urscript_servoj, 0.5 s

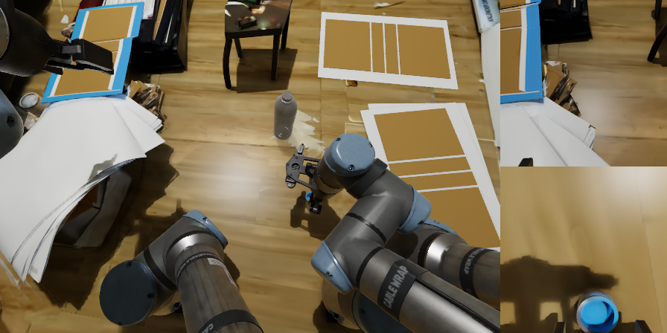R joints -41 -68 -152 -50 90 -24, 257 -156 46, 0 0 -100, 96 -29 1, 50. L joints -45 -52 -111 -86 71 40, 368 304 419, 47 1 -88, 1 -100 0, 88. Camera 80 -5 757, 34 5 -94, 5 -100 -3
servoj([-0.7111, -1.1794, -2.6573, -0.8776, 1.5693, -0.4237]) # right
rq_move(111) # right
servoj([-0.7855, -0.9109, -1.9372, -1.5010, 1.2375, 0.7058]) # left
rq_move(0) # left

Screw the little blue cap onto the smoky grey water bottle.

servoj([-0.7055, -1.2217, -2.6746, -0.8185, 1.5693, -0.4179]) # right
rq_move(109) # right
